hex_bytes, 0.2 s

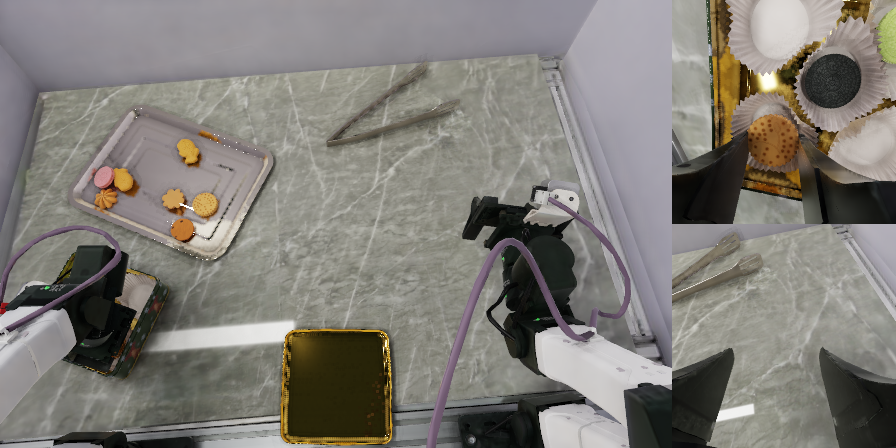R 264 672 317, 9 18 98, 99 8 -11, 83. L -390 752 110, -52 85 -1, 22 14 97, 47. Camera 790, -2 92 39, 100 2 0

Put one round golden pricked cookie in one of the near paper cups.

8008008008008008000008017F97EB7D77FD80A401
